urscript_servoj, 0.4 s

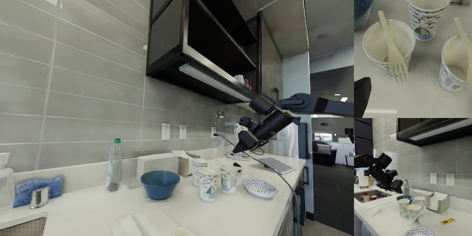R joints 4 93 108 -59 2 2, 426 26 218, 71 1 -70, 2 -100 1, 86. Camera 225 553 294, 75 -66 8, -66 -75 6
servoj([0.0755, 1.6290, 1.8805, -1.0320, 0.0406, 0.0323])
rq_move(0)

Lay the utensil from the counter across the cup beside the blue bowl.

servoj([0.0694, 1.6192, 1.8719, -1.0348, 0.0337, 0.0370])
rq_move(1)
